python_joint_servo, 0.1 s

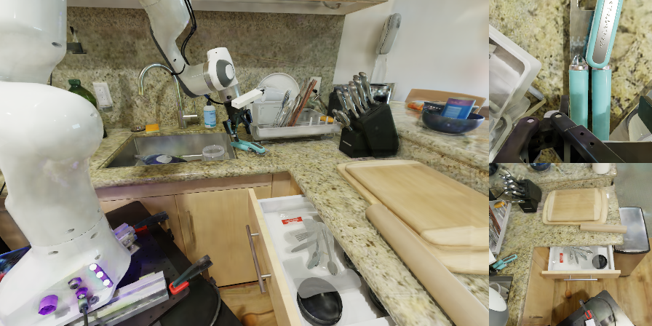R joints 29 22 -12 -117 -15 146 -61, 618 158 65, 21 -17 -96, -98 -1 -21, 71. Camera 35 -435 368, 63 63 -46, 71 -71 0
arm.servo_j([0.513, 0.387, -0.217, -2.034, -0.256, 2.551, -1.061])
arm.gripper.move(0.071)

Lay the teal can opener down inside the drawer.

arm.servo_j([0.491, 0.466, -0.211, -2.008, -0.250, 2.608, -1.077])
